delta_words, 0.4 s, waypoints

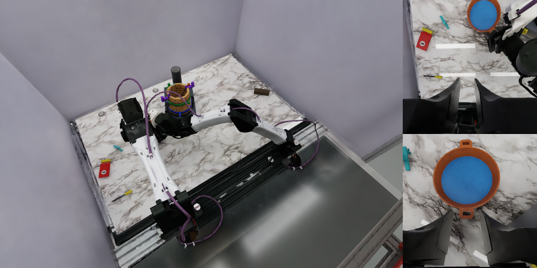R -242 894 571, -78 50 38, 44 1 90, 51. L -244 696 416, -37 79 50, 82 3 57, 27. Camera 940, 0 85 53, 100 0 0

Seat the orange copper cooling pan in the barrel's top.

R right 0 tipaway 0 close 38 L tipaway 0 open 1
